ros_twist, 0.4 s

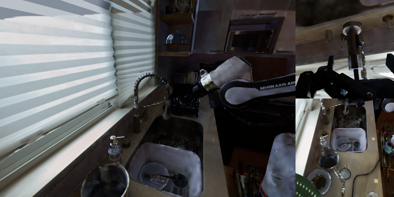R 439 -166 543, 68 -17 -71, 25 97 0, 88. Camera 322 528 836, 40 -84 -37, -90 -43 0

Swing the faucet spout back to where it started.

finished: true
